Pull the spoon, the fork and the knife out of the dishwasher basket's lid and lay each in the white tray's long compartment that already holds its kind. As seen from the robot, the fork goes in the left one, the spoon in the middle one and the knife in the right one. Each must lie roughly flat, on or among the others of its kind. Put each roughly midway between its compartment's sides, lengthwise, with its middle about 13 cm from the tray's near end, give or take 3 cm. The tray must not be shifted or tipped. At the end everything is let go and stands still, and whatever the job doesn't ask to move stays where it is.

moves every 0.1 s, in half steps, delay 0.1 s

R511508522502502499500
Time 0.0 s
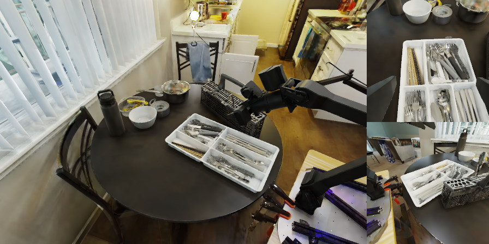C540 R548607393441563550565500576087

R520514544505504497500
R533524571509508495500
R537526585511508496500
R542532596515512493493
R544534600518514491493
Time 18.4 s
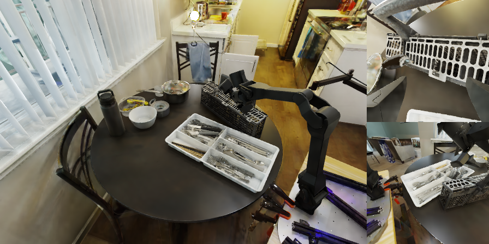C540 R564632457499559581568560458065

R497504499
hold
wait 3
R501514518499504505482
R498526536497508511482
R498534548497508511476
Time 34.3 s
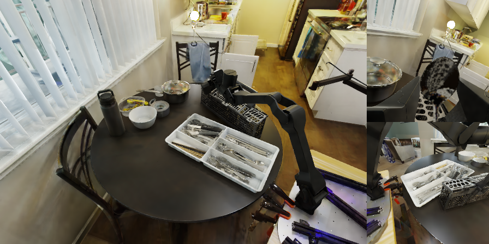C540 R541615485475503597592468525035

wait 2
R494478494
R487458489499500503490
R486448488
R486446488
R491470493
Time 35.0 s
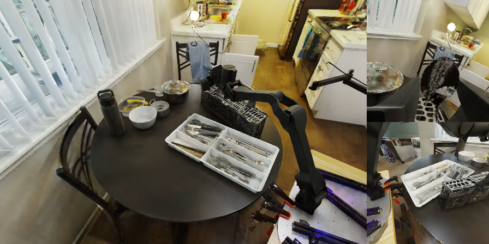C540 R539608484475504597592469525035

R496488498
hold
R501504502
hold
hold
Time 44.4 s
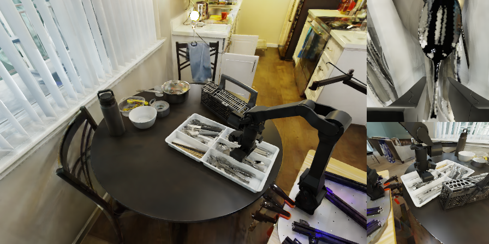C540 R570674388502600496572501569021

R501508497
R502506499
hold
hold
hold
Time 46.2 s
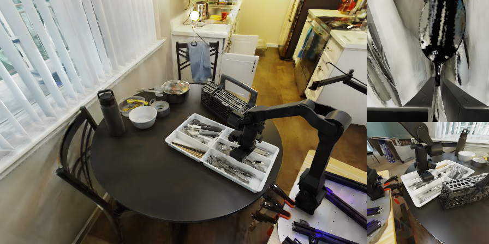C540 R570673388502600496572501569005

R496492505
R494492506
R493492504
R495494503
R495496503
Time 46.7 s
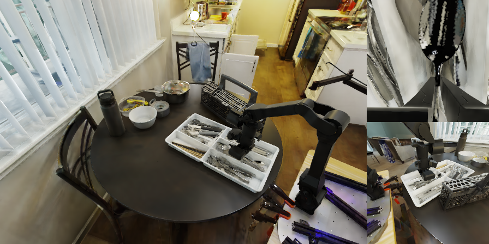C540 R569671389502600496572501570005

R494498506
R492498507
R492498507
R491498505
R491498505
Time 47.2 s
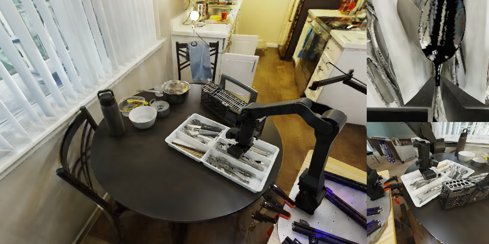C540 R567671390502600496572501570005

R495502503
R496506505
R495508503
R495508503
R497508502
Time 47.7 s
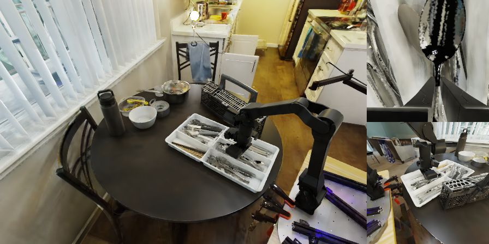C540 R566672391503600496572501570005

R499508503
R500508500
R500506500
R500506500
R500500500
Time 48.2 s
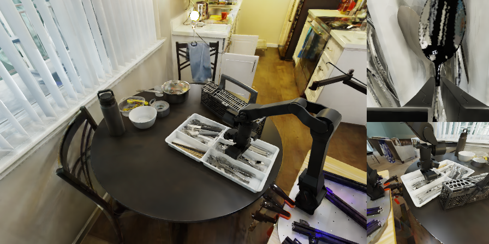C540 R566673392502600496572501570005

R500500500
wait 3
R500500500500500500516
R500500500500500500516
R500500500500500500515
hold
hold
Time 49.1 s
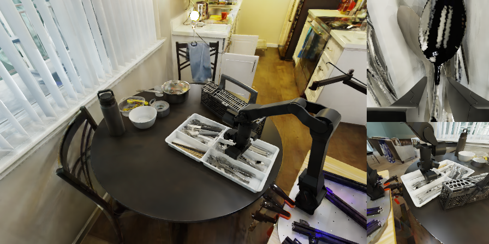C540 R566674392503600496572501570020

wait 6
R500472500
R498446501
R496412505505494504513
R495394508507488508513
R489386513508484509535
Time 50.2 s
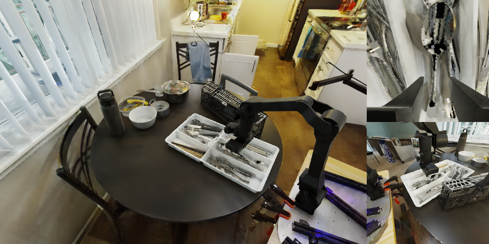C540 R565661393501600498570501571031

R487390517508482509528
R485410518508484509540
R487426517507488508521
R493462509502494503513
R498486504
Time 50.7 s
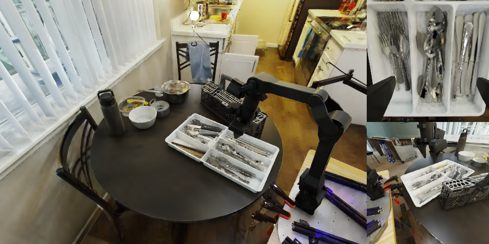C540 R562639397494600504561501579088

hold
hold
hold
hold
hold
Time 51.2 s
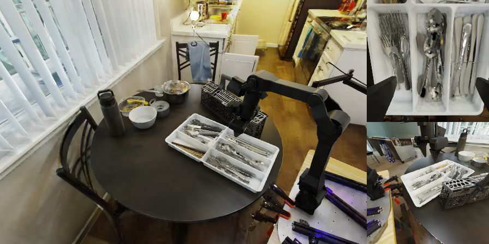C540 R562638397494600503561501579086

hold
hold
hold
hold
hold
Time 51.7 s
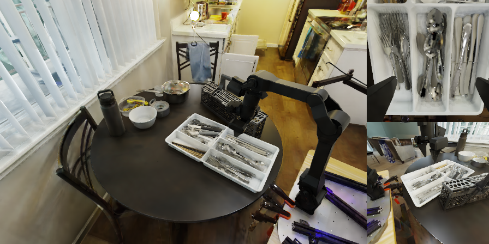C540 R562638397494600503561501579086

hold
hold
hold
hold
hold
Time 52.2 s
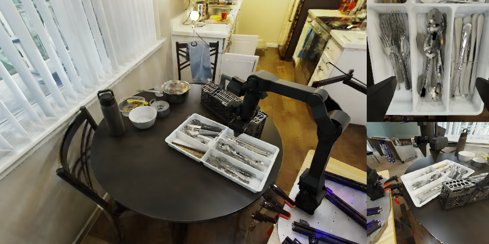C540 R562638397494600503561501579086

done
